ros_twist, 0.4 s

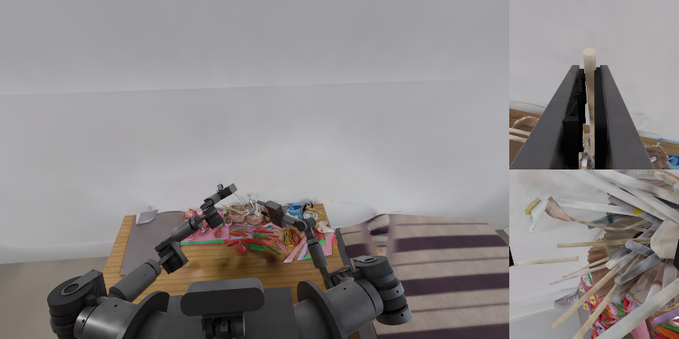R 575 -141 152, 65 66 -37, -25 -27 -93, 90. L 633 49 284, 73 -28 -62, 12 -85 52, 5. Camera -100 -58 1285, 66 -4 -75, -7 -100 0

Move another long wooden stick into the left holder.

right_twist: {linear: {x: 0.000, y: 0.000, z: 0.000}, angular: {x: 0.00, y: 0.00, z: 0.00}}
right_gripper: {position: 0.090}
left_twist: {linear: {x: -0.042, y: 0.102, z: -0.040}, angular: {x: -0.14, y: -0.09, z: 0.10}}
left_gripper: {position: 0.002}
